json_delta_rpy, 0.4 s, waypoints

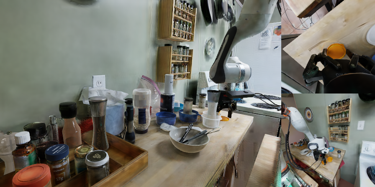R 343 -219 5, 1 -3 -100, 53 85 -2, 84. Camera 94 733 317, 68 -71 -19, -72 -69 1

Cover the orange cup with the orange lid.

{"arm": {"position": {"x": 6.6, "y": -2.8, "z": -2.6}, "rotation": {"roll": 1.5, "pitch": 0.5, "yaw": 1.0}}}
